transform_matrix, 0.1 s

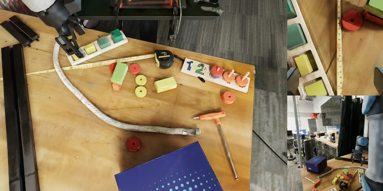R 371 -200 102, -2 27 -96, 99 16 2, 83. Camera 774 -14 559, -45 0 -89, -1 100 0
matrix: -0.157 0.987 -0.024 0.371 0.949 0.158 0.273 -0.200 0.274 0.020 -0.962 0.102; gripper: 0.083

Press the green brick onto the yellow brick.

matrix: 0.189 0.974 0.126 0.411 0.824 -0.227 0.519 -0.139 0.534 0.006 -0.846 0.121; gripper: 0.084
